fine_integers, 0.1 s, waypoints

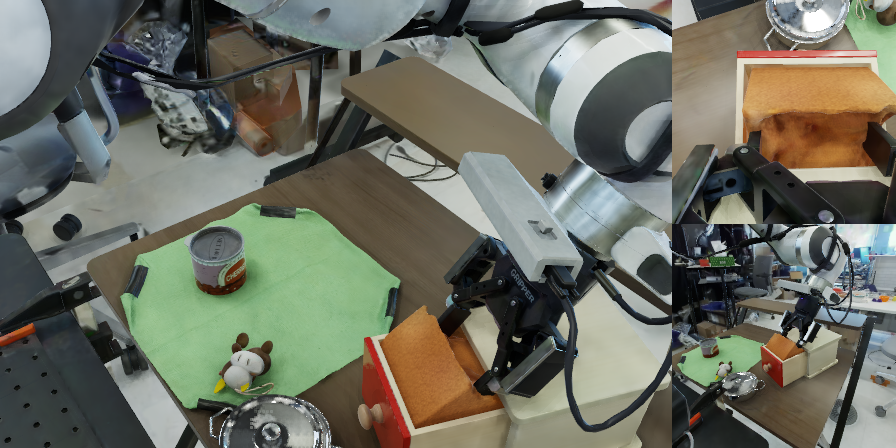R 595 -147 103, -54 19 -82, 34 94 0, 77. Camera 271 -428 614, 43 63 -64, 83 -56 0
59499,-14661,10251,-4322,-25040,-1340,7717

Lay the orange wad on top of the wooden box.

57976,-14461,10553,-4523,-26795,-960,7747
